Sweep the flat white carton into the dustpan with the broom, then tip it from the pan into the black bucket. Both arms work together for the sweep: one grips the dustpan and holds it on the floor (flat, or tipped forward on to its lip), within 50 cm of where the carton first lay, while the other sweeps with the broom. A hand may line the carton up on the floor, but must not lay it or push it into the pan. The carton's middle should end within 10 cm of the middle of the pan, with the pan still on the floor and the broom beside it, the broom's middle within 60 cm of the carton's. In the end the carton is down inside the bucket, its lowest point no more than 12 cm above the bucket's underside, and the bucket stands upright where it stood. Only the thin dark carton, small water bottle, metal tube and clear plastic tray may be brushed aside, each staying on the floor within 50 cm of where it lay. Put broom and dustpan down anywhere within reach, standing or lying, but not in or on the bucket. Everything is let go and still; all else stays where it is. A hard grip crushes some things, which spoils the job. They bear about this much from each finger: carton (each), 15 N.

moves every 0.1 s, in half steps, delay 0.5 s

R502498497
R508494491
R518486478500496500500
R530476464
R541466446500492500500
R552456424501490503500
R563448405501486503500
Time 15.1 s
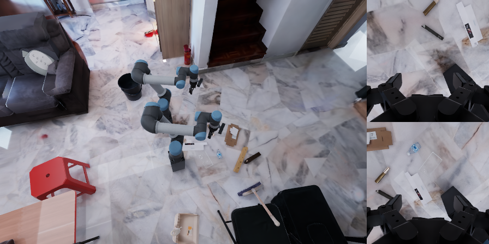C559 R565828416501600499456499410085 L527831538500600501459501409085

R568440385501484503500
R574434364501482503500
R573428343502482501500
R573422321502480501500
R565420300502478501500
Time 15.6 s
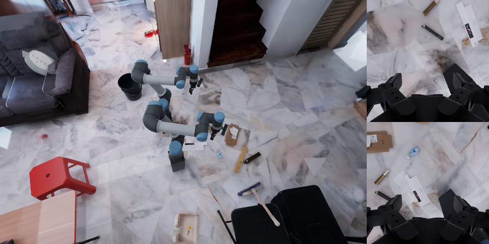C559 R570823408501600499459499409085 L527831538500600501459501409085

R556418280502476501500
R543416260501476503500
R527438311501482503500
R513438300502480501500
R498438286502480501500
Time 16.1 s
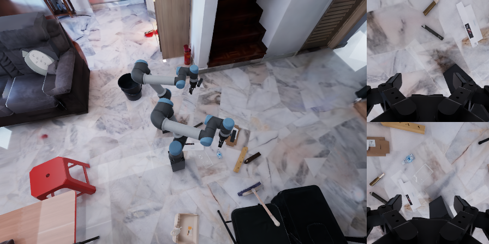C559 R582813386500600499468499405085 L527831538500600501459501409085

R481434256502476501500
R478448302502480501500
R460448286502480501500
R441448276502478501500
R416446251502476501500
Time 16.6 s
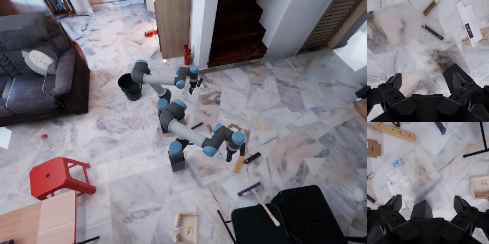C559 R587801355500600499479499402085 L527831538500600501459501409085

R427458300502482501500
R405458291502480501500
R384460287502480501500
R356460274502476501500
R378470322502482501500
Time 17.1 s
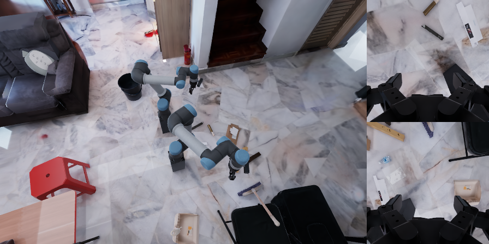C559 R582792321500600499490499400085 L527831538500600501459501409085

R360472322501480498500
R343474325501480498500
R320476320501478498500
R352482359502484501500
R341484366502484501500
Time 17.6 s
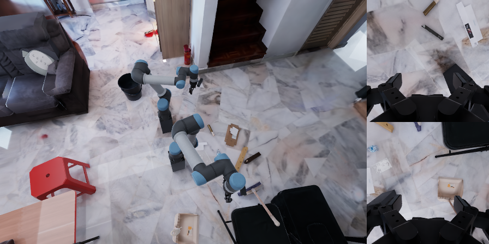C559 R568786291500600500500500400085 L527831538500600501459501409085

R330488376502484501500
R314488378503482499500
R306490384503482499500
R307492397503482499500
R319496412501484498500
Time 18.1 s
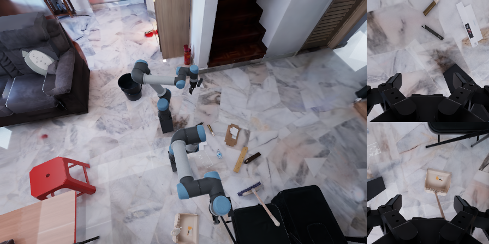C559 R544781264500600500511500401085 L527831538500600501459501409085

R337498428501486498500
R360500445500488500500
R386502459500492500500
R417502471502494501500
R447504483
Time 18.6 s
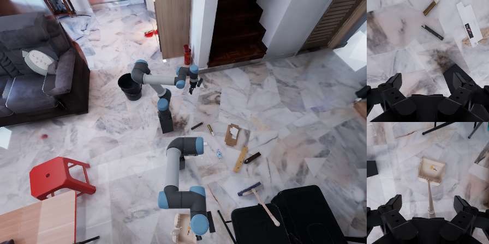C559 R516779246500600500520500402085 L527831538500600501459501409085

R469504490
R483504494
R490504496
R494504498
R496504500
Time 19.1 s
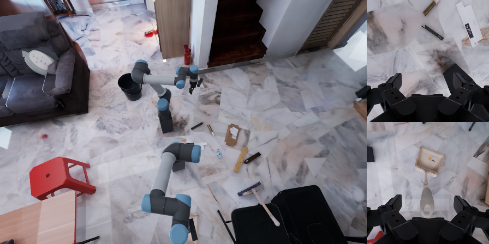C559 R499778239500600500525500403085 L527831538500600501459501409085

R497504501
R498504499
hold
hold
hold
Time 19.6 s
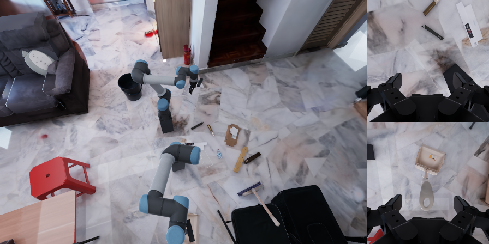C559 R497779239500600500526500403085 L527831538500600501459501409085

hold
hold
R500510500
R499538497
R501576498
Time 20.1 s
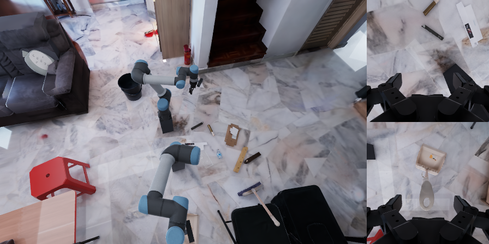C559 R496779239500600501526501403085 L527831538500600501459501409085

R500610504
R501628513498502499500
R501616517
R502584515
R503550514
R504524509
R503508507
R501500506
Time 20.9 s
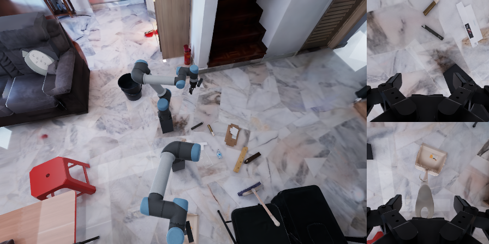C559 R496791238500600501525501403085 L527831538500600501459501409085

R502498504
R501496503
R501496503
hold
hold
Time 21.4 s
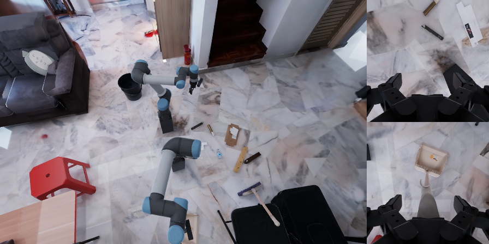C559 R496800240500600501525501403085 L527831538500600501459501409085

hold
hold
hold
R500500500500500500460
R500500500500500500460
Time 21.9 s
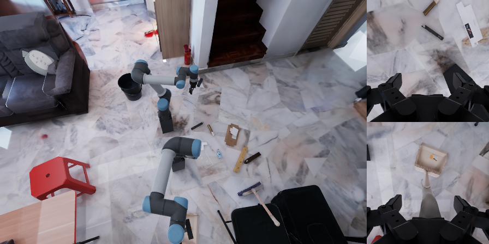C559 R497800240500600500525500403085 L527831538500600501459501409085

R500500500500500500460
hold
R500500500500500500460
R500500500500500500460
R500500500500500500460
R500500500500500500460
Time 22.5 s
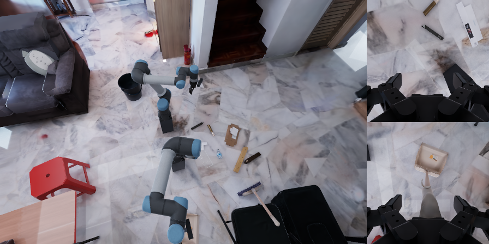C559 R497800240500600500525500403079 L527831538500600501459501409085

R500500500500500500463
R500500500500500500475
R500500500500500500478
R500500500500500500478
R501490503500500500478
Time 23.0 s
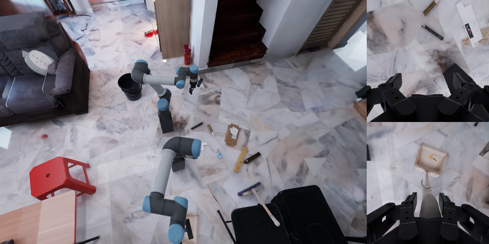C559 R497800240500600500525500403025 L527831538500600501459501409085

R500478507
R501466510
R500458512
R500454514
R500452514
R500450514
R500450514
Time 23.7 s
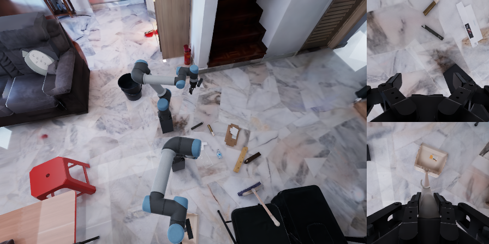C559 R497798241500600500525500403022 L527831538500600501459501409085

R500462512
R500474507
R500484504
R499492502
R500494500
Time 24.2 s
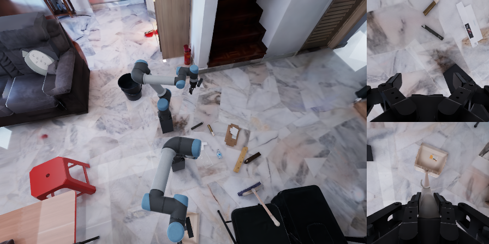C559 R497792243500600500525500403022 L527831538500600501459501409085

hold
hold
hold
hold
hold
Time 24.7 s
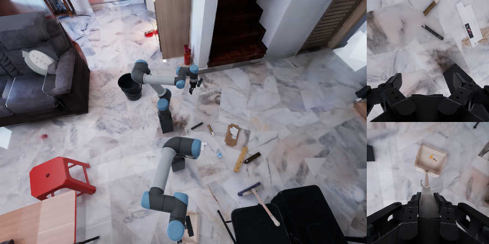C559 R497789244500600500525500403022 L527831538500600501459501409085

hold
hold
R490502505
R462498516500498500490
R420492537500494500490
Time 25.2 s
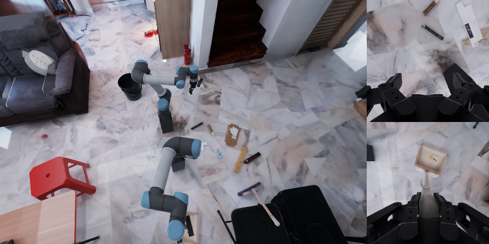C559 R497788244500600500525500403022 L527831538500600501459501409085

R375486563500492500490
R334480594500488500490
R304478627500486500490
R288480657500484500490
R335484630500488500490
R338490648500486500490
R345494663500486500490
R348500685500484500490
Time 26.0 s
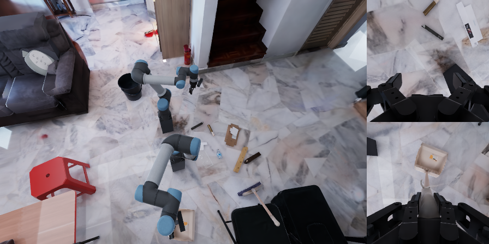C559 R480787252500600500529500404022 L527831538500600501459501409085

R357504696500482500490
R377510695500482500490
R402512677500484500490
R427514650500488500490
R451512611500490500490
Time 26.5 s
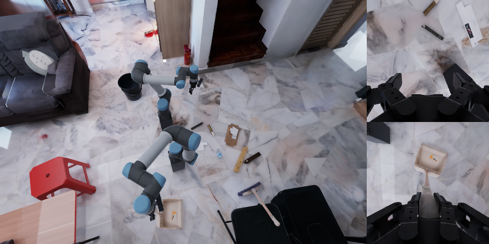C559 R453785274501600500536500407022 L527831538500600501459501409085

R472510575
R487506544
R494504525
R499502513
R500502507
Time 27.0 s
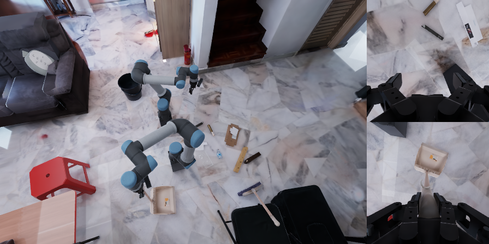C559 R437786300501600500543500410022 L527831538500600501459501409085

R501502506
hold
hold
hold
hold
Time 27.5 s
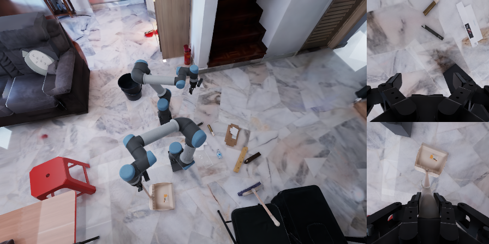C559 R435786305501600500545500411022 L527831538500600501459501409085

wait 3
L497500501
L492498502500496500500
L482496505502490501500
L470492510502484504500
L457490516502476504500
L443486519504470505500
L428484523506462506500
L415482527507456507500
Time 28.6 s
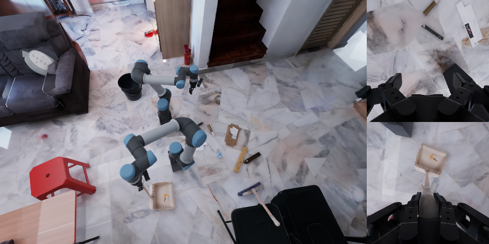C559 R435787306501600500545500411022 L526830538500600501460501409085

L401482530507450507500
L389480534509444508500
L376480535511438509500
L363480537512434510500
L353482538515428510500
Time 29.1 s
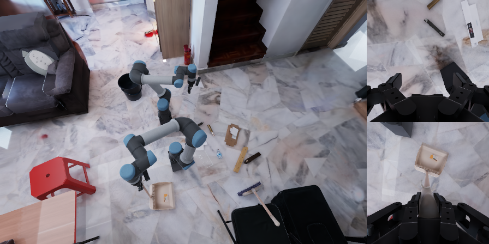C559 R435787306501600500545500411022 L519829541497600503473502404085

L343484538515424510500
L334488537518420509500
L325490538521416508500
L317494536522414509500
L308498535525412509500
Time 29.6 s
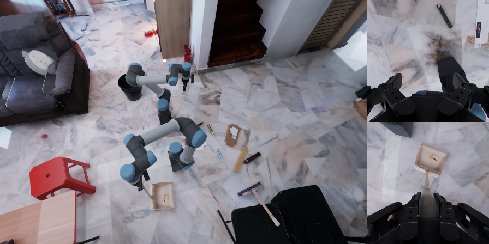C559 R435787306501600500545500411022 L501826546491599506504507400085

L302504533528410508500
L298508531531408508500
L295514529532408506500
L291518527535406505500
L291524524535406505500
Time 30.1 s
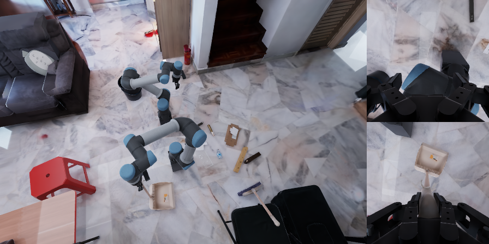C559 R435787305501600500545500411022 L475824551482598511544517412085

L290528519537406505500
L291534517540408504500
L292538511542408505500
L294544507543410503500
L298548505544412502500
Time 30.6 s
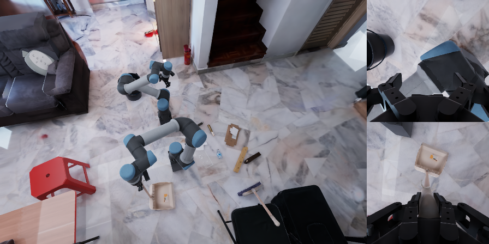C559 R435787305501600500545500411022 L445825556472595515578531446085

L303552506546414503500
L310556505547416501500
L319558502547420501500
L326562499548422499500
L335564495548426499500
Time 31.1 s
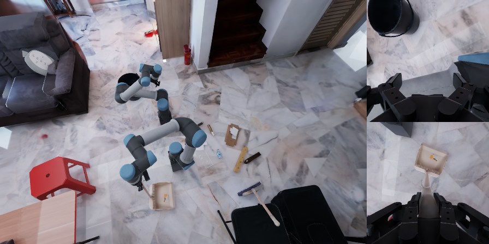C559 R435787305501600500545500411022 L414831557462590519592540496085

L343564493546430498500
L352564492546434498500
L362564491543438499500
L372564490543442499500
L383562490540446500500
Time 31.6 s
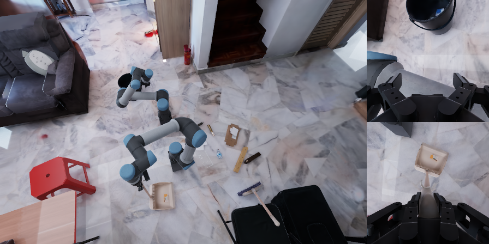C559 R435787305501600500545500411022 L388838558453586521584537539085

L393558489539450498500
L405556490536456499500
L417550490533460497500
L426546489530466498500
L437540491525470497500
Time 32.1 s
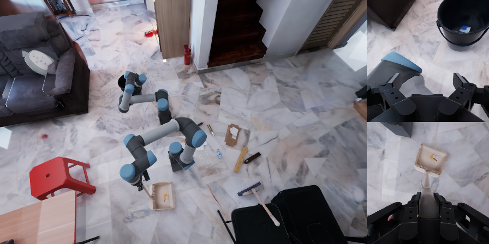C559 R435787305501600500545500411022 L366848557445580523565523572085

L449534491522476499500
L461528494517480499500
L472520496512486500500
L482514498507490500500
L489508498506494499500
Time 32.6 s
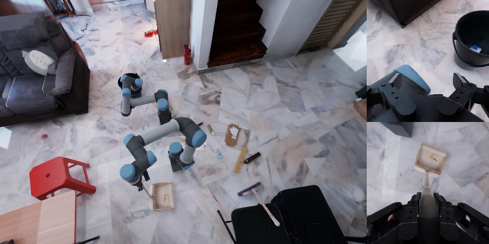C559 R435787305501600500545500411022 L351856555440576525545507589085

L496506500
L498504499
hold
hold
hold
